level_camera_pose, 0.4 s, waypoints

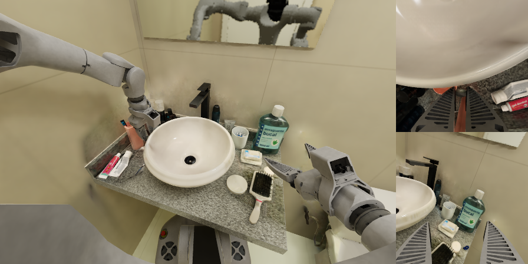R 275 367 343, -3 36 93, 94 -32 15, 118. L -249 516 594, -7 98 18, -55 11 -82, 24. Base. Camera 594, 0 63 78, 100 0 0
R569592336497536593594468515118 L438629399493598518445511418024 B500500500

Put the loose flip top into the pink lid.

L441629404493598520442513419019
